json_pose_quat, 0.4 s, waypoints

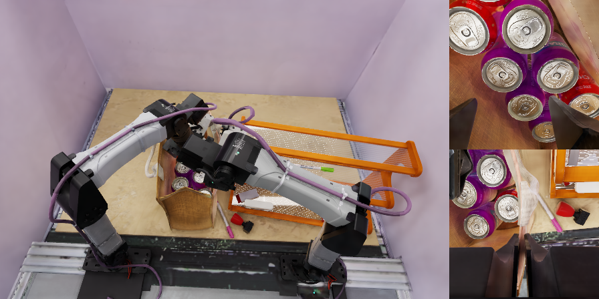R 177 0 254, 54 4 -84, -15 -98 -14, 5. L 284 108 178, 27 -9 -96, -46 -89 -5, 75. Camera -127 -15 860, 55 0 -83, 4 -100 2
{"right": {"position": [0.177, 0.000, 0.254], "rotation": [0.047, -0.955, 0.094, -0.279], "gripper": 0.005}, "left": {"position": [0.284, 0.108, 0.178], "rotation": [0.013, 0.960, -0.239, 0.146], "gripper": 0.075}}

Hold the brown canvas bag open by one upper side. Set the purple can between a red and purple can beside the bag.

{"right": {"position": [0.174, -0.007, 0.243], "rotation": [0.052, -0.961, 0.084, -0.259], "gripper": 0.001}, "left": {"position": [0.281, 0.128, 0.137], "rotation": [0.015, 0.961, -0.243, 0.129], "gripper": 0.074}}
